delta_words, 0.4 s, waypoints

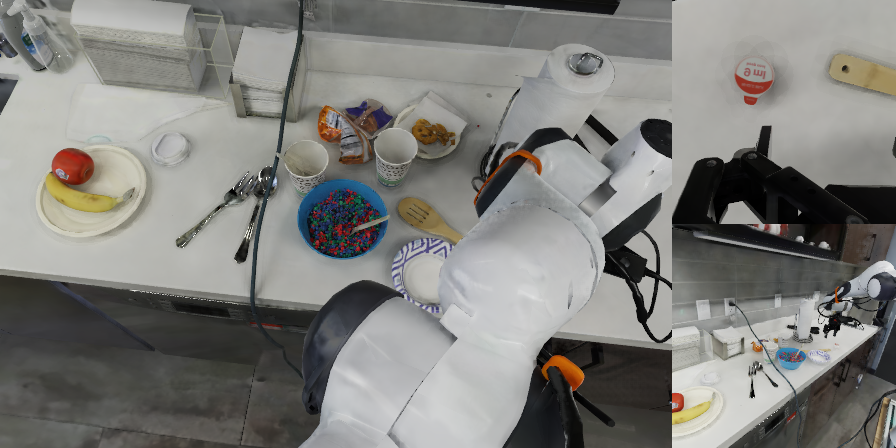R 400 829 363, 0 100 0, -93 0 36, 88. Camera 915, 0 89 45, 100 0 0

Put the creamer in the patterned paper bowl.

R right 43 down 40 near 50 tipaway 0 close 32
